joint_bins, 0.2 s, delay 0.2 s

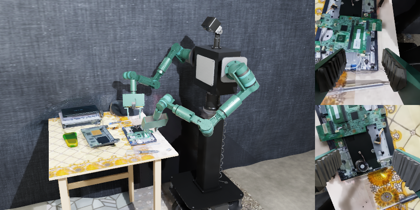R joints -48 91 86 -74 18 104 -47, 510 -109 103, 9 30 -95, 95 -30 -1, 73. L joints 37 76 -45 -75 -68 75 35, 454 97 83, -2 -62 -78, -100 -1 4, 52. Camera 991 1676 867, -32 -88 -34, -94 34 0

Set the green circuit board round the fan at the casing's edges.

128 128 128 128 128 128 128 234 127 117 143 107 135 138 90 160
